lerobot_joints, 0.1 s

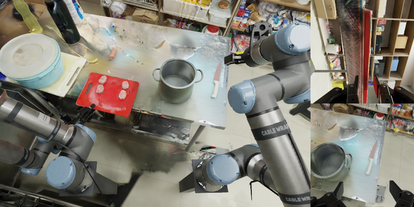R joints -72 -54 -111 -78 81 16, 374 -391 428, 48 -1 -88, 0 -100 1, 88. L joints -18 -132 -152 -76 20 90, 397 305 6, 80 -60 1, 0 1 100, 32. Camera -116 -42 1022, 46 -2 -89, -2 -100 1
{"right_j1.pos": -71.8, "right_j2.pos": -53.6, "right_j3.pos": -110.7, "right_j4.pos": -78.3, "right_j5.pos": 81.1, "right_j6.pos": 15.9, "right_grip.pos": 100, "left_j1.pos": -17.7, "left_j2.pos": -131.8, "left_j3.pos": -152.4, "left_j4.pos": -76.5, "left_j5.pos": 19.6, "left_j6.pos": 90.2, "left_grip.pos": 36}

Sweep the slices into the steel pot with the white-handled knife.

{"right_j1.pos": -71.8, "right_j2.pos": -53.6, "right_j3.pos": -110.7, "right_j4.pos": -78.3, "right_j5.pos": 81.1, "right_j6.pos": 15.9, "right_grip.pos": 100, "left_j1.pos": -23.1, "left_j2.pos": -131.1, "left_j3.pos": -151.3, "left_j4.pos": -78.3, "left_j5.pos": 14.2, "left_j6.pos": 90.4, "left_grip.pos": 37}
